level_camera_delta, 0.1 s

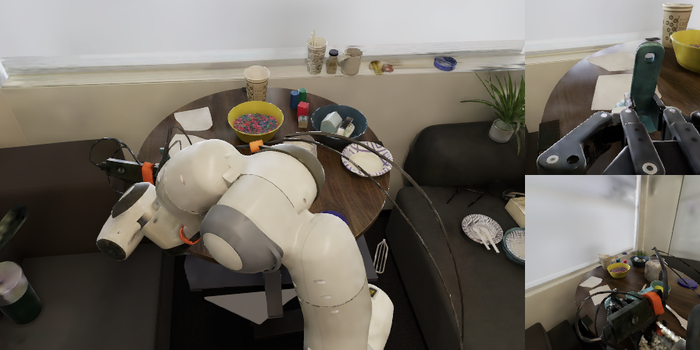R -266 822 860, 17 18 97, 98 2 -17, 21. Camera 897, 0 71 70, 100 0 0

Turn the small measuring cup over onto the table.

R497533484484499500479
